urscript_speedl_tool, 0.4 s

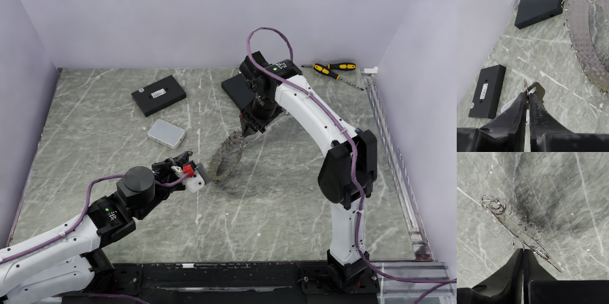R 74 792 538, -7 98 21, 70 19 -68, 2. L -84 739 427, 59 17 79, 54 64 -54, 3. Camera 952, 2 86 51, 100 -3 0

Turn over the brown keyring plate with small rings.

speedl(in_tool([0.034, 0.018, 0.111, -0.38, 0.31, 0.11]), a=5) # right
rq_move(255) # right
speedl(in_tool([0.000, 0.000, 0.000, 0.00, 0.00, 0.00]), a=5) # left
rq_move(255) # left
